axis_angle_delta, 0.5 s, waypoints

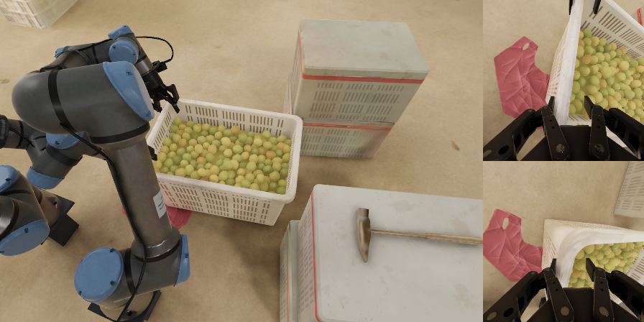R 538 75 278, 0 -48 -88, 51 -75 41, 56. L 329 -10 282, 50 -11 -86, 51 -76 40, 56. Camera 42 -585 1073, 48 32 -82, 56 -83 0

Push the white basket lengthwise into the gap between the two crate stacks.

right position: 0.2 -0.7 0.4; rotation: 0.95 -0.19 -0.26 0.6; gripper: 5.6
left position: 0.2 -0.4 0.4; rotation: -0.40 -0.90 -0.16 0.3; gripper: 5.6
